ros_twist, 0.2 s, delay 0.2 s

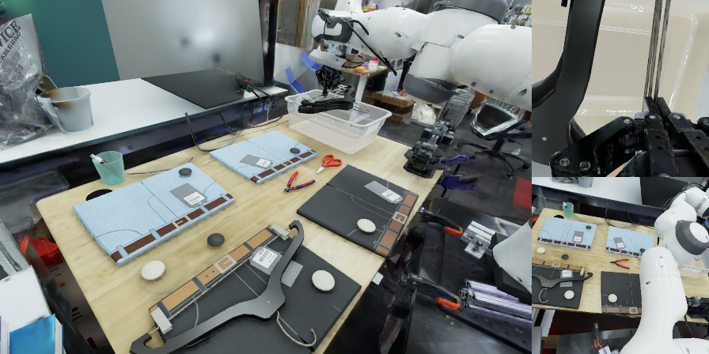R 684 -470 181, 10 -15 -98, 99 -11 12, 5. Camera 308 608 481, 42 -71 -56, -83 -55 7

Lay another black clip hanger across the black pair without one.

twist: {linear: {x: -0.068, y: 0.121, z: 0.027}, angular: {x: 0.00, y: 0.00, z: 0.00}}
gripper: {position: 0.000}
